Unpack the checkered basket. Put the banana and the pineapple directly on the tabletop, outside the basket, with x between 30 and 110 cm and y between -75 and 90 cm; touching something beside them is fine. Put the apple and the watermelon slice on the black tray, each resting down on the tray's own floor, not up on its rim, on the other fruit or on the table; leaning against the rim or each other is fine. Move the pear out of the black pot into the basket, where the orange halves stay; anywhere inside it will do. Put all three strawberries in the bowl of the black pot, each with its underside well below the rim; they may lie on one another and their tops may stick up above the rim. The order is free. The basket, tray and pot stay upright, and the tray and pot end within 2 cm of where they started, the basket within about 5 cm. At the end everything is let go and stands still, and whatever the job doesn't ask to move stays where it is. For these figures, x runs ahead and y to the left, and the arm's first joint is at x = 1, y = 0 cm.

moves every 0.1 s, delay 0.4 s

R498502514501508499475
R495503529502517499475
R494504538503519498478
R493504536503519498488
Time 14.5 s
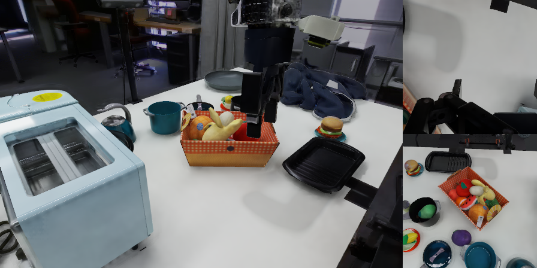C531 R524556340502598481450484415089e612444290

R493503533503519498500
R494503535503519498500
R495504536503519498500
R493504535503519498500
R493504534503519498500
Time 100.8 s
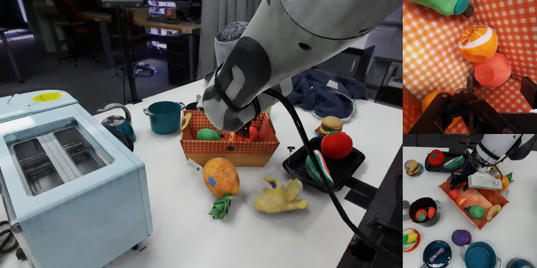C531 R534596412526587542540451577062e547486285

R502508506
R502508506
R501507504
R501507504
R501505504
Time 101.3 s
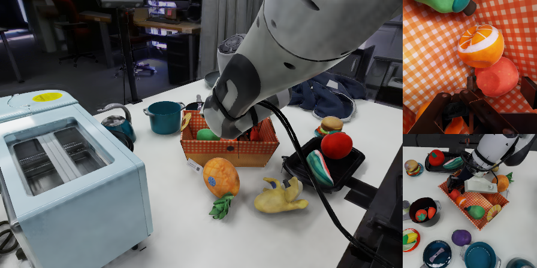C531 R536601415526587543540450577062e545489288

R501504503500500500460
R500502502500500500460
R500502501500500500460
R500501501500500500460
R500501501500500500460
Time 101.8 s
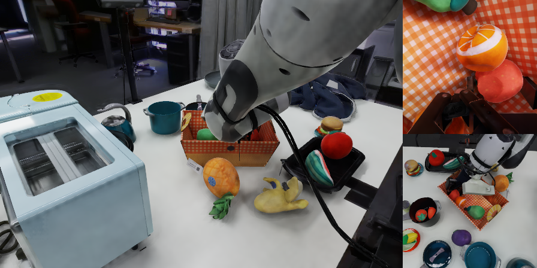C531 R536603416526587543540450577059e544491290

R500501501500500500460
R500501501501500500460
hold
hold
hold
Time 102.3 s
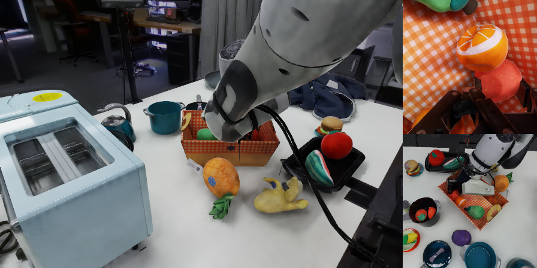C531 R536603416526587542540450577045e544491290

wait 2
R499483498
R499465496
R499453492
R500454490
R501458493
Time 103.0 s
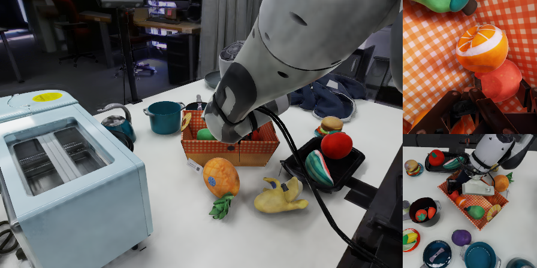C531 R536603417526586544540449576045e545490288

R501459493
R501475494
R502492497
R503503501
R501501502
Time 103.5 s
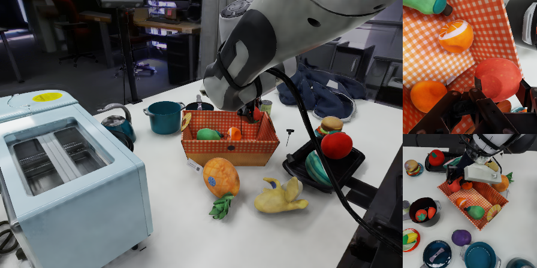C531 R535580414525586544540450577045e549482282

hold
hold
hold
hold
hold
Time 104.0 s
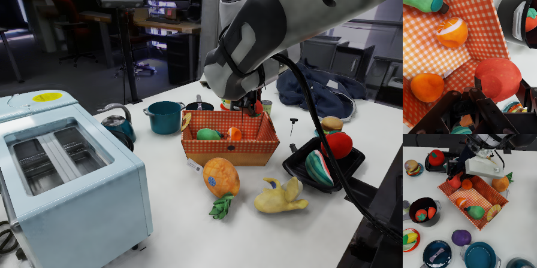C531 R535578413526586543540450577045e551479280

R500493512499500500490
R500487524498500501490
R499491534492501505490
R497500534487500508490
R495506534486499508490
R495508534488500507490
R494511531490500506490
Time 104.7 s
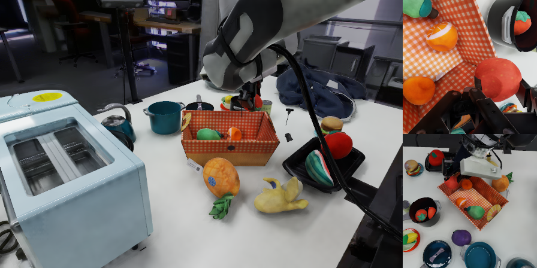C531 R536574421524589540542454578045e552479288

R494511533491499506490
R495511533490499507490
R495511533488500507490
R495511533487500508490
R494512533486500509490
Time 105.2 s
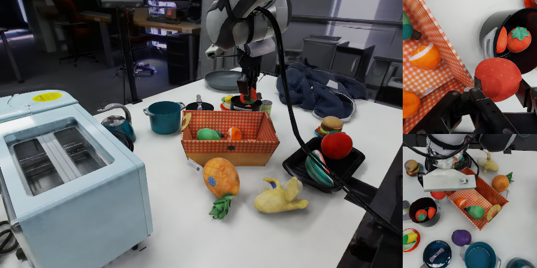C531 R535577437512597520546476585045e557480313

R495508520492499506490
R496510517497499502490
R492512512
R494515515
R501515512
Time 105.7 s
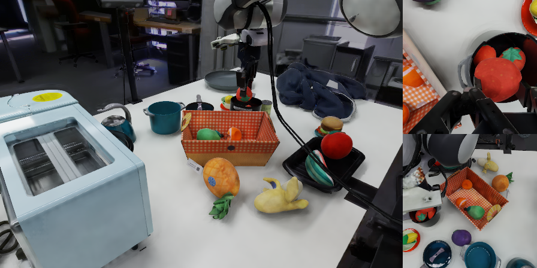C531 R535582453500600499548501588045e563491336

R500511504
R496511498
R497512499
R499511501
R499509501
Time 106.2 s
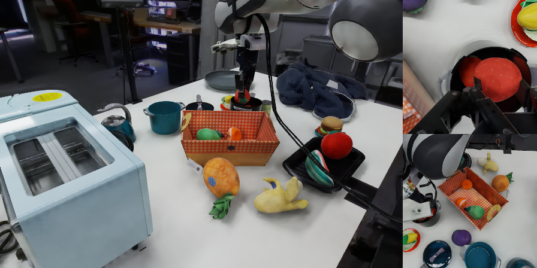C531 R534587457500600500548500588045e566499343

R499509501
R499509501
R499506501
R498503500
R499502500500500500515
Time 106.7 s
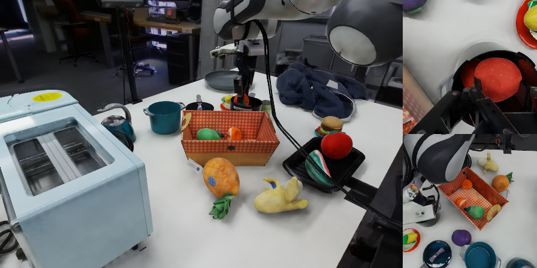C531 R533591457500600500548500588045e565500343

R499503500500500500515
R499503500500500500515
R499502500500500500509
hold
hold
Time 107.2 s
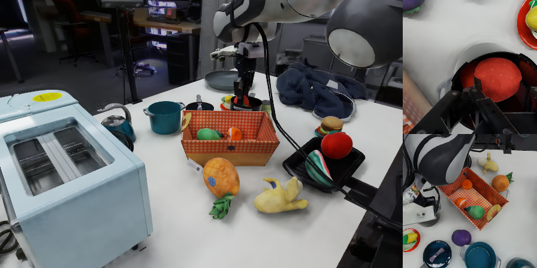C531 R533592457500600500548500588050e565501343

hold
hold
hold
hold
R500481500
